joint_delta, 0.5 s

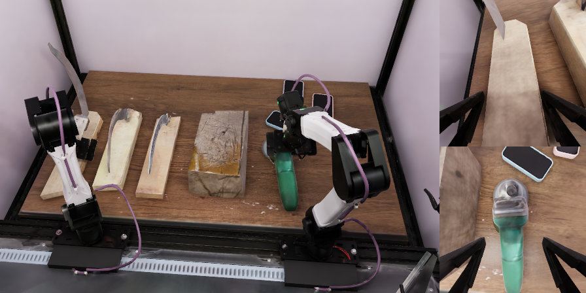R joints 20 71 45 -38 7 14, 277 -223 110, 46 4 -89, 9 -100 0, 87. L joints 29 93 28 20 15 30, 334 444 26, 72 11 -69, -5 -98 -21, 87. Camera -668 -92 1045, 71 5 -70, 8 -100 0

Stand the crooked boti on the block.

R500500500500500500501 L542553545462610453501
